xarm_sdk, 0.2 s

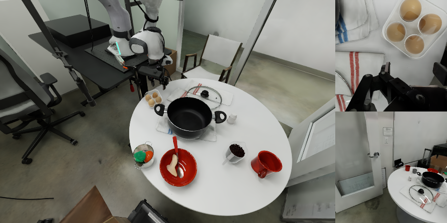R 312 -44 91, 2 0 -100, -99 -16 -2, 75. Camera 775 -556 631, -40 53 -75, 79 61 1
arm.set_servo_cartesian([311.9, -43.5, 91.2, -178.6, -0.5, -80.8])
arm.set_gripper_position(757)

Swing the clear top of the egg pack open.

arm.set_servo_cartesian([309.1, -50.0, 53.4, -177.5, -1.5, -81.4])
arm.set_gripper_position(759)
